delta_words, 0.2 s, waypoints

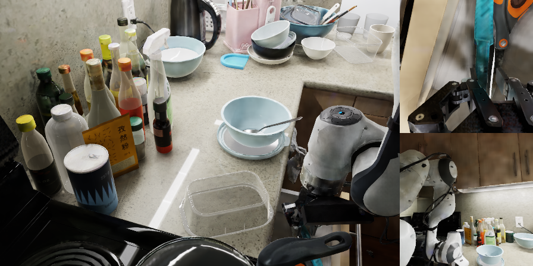R 255 695 514, 0 100 0, -100 0 -4, 33. Camera 593, 0 61 79, 100 0 0

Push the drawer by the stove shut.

R right 1 up 16 tipaway 0 close 1
